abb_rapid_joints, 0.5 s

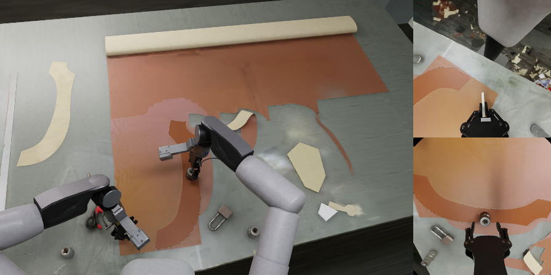R joints 108 21 -122 -65 43 29 69, 521 -106 74, 0 11 -99, 100 6 1, 65. L joints -119 47 129 -115 -32 1 -67, 281 120 51, -23 -18 -96, -64 77 1, 7. Camera -4 -6 1191, 51 -13 -85, -7 -99 10
T_ROB_R: MoveAbsJ [107.9,20.6,-121.9,-64.5,43.3,28.7,69.5], vmax, fine, tool0;
T_ROB_R: g_MoveTo 64.6;
T_ROB_L: MoveAbsJ [-118.9,47.0,128.5,-115.2,-31.6,1.3,-66.9], vmax, fine, tool0;
T_ROB_L: g_MoveTo 6.6;

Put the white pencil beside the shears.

T_ROB_R: g_MoveTo 65.4;
T_ROB_L: MoveAbsJ [-123.1,71.7,134.3,-122.3,-20.3,0.1,-74.0], vmax, fine, tool0;
T_ROB_L: g_MoveTo 0.0;
